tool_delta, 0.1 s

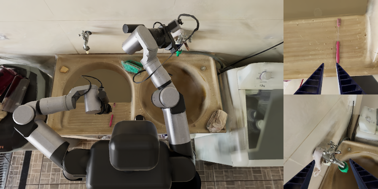R 188 762 539, 75 48 45, 44 14 -89, 80. L -218 1027 208, -1 100 3, 100 1 -3, 30. Camera 1128, 1 95 30, 100 -1 0

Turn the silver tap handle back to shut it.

R504499470500500500499 L500500500500500500500
